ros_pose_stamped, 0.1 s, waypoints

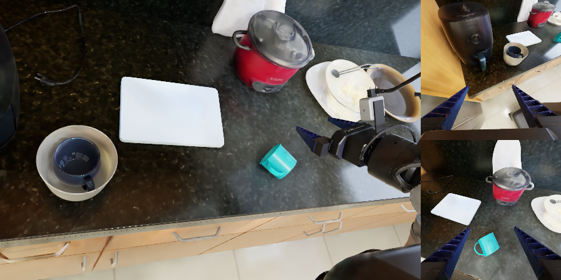R 439 -325 198, 79 21 -57, 25 -97 0, 103. L 246 410 201, 75 -33 -58, -40 -92 1, 103. Camera 150 193 701, 41 -40 -82, -18 -91 36
right_pose: {position: {x: 0.4395, y: -0.3249, z: 0.1980}, orientation: {x: -0.879, y: -0.115, z: -0.460, w: 0.057}}
right_gripper: {position: 0.1034}
left_pose: {position: {x: 0.2464, y: 0.4102, z: 0.2011}, orientation: {x: 0.870, y: -0.177, z: 0.450, w: 0.097}}
left_gripper: {position: 0.1034}

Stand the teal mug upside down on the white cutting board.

right_pose: {position: {x: 0.4330, y: -0.3270, z: 0.1864}, orientation: {x: -0.879, y: -0.115, z: -0.460, w: 0.057}}
right_gripper: {position: 0.0883}
